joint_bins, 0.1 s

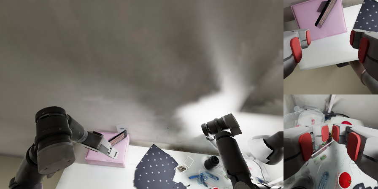R joints -76 100 100 -74 -57 96 83, 264 -567 111, -23 -68 -69, -97 12 21, 19. L joints -104 -112 157 -116 6 133 -44, 339 170 238, 20 -7 -98, -37 -93 -1, 104. Torso joints 265. Base. Camera 77 -1 905, 70 -2 -72, -1 -100 1

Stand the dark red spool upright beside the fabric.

130 127 129 131 129 127 129 44 128 128 128 128 128 128 128 254 128 128 128 128
